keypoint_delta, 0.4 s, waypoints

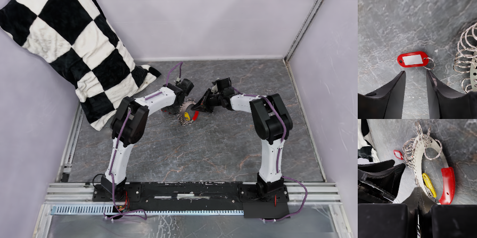R 46 914 566, -74 59 32, 53 81 -25, 0. L -88 934 566, -23 87 44, 88 38 -29, 28. Camera 956, -3 88 48, 100 3 0

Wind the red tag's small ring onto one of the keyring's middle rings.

R500500500 L516495490492468554493481521
